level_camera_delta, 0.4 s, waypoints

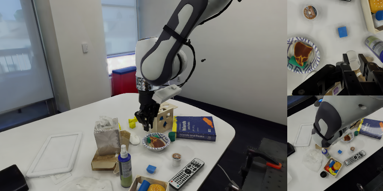R 6 376 625, -1 100 0, -63 -1 -77, 23. Camera 604, -1 36 93, 100 4 0

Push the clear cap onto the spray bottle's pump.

R453492466500503499477
